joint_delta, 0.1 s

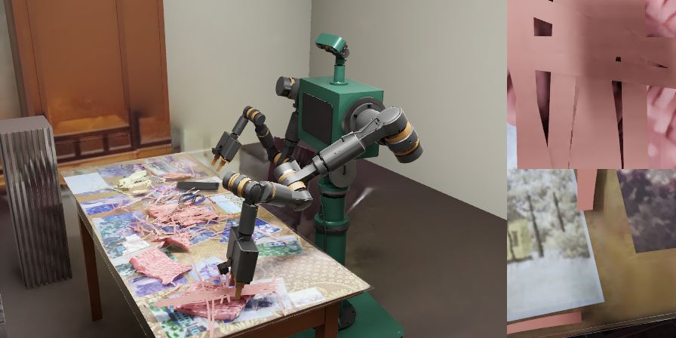R joints 104 -82 67 134 -1 -114 -156, 352 -429 50, 54 -2 -84, -1 -100 2, 72. L joints -145 -105 56 -75 33 107 34, 576 528 53, 18 -1 -98, -10 -99 0, 57. Camera 942 1679 832, -32 -88 -34, -94 34 0

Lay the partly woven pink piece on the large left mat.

L503500499503499496498497
